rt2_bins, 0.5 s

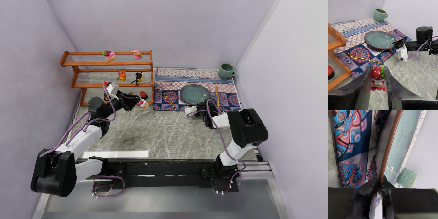R 409 -259 45, 79 23 -57, 55 15 82, 7. L 313 127 254, 60 -79 10, -78 -56 30, 22. Camera -122 8 859, 52 -2 -86, -2 -100 2

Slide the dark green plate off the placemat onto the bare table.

0 86 161 128 129 127 134 255 128 128 128 128 128 128 255
